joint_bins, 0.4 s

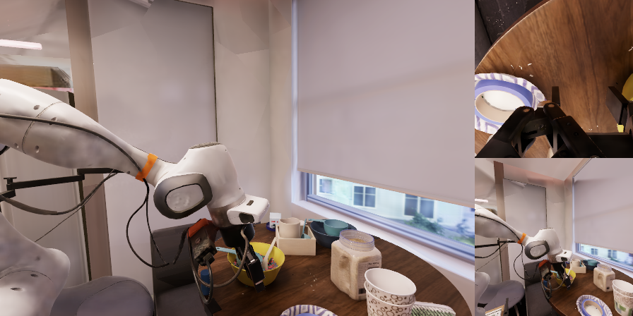R joints -7 -26 -7 -148 -3 140 -2, 459 -107 92, 31 -4 -95, 15 99 1, 52. Camera 203 -564 437, 42 90 -10, 90 -43 -2

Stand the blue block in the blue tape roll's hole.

142 106 137 118 132 107 128 151
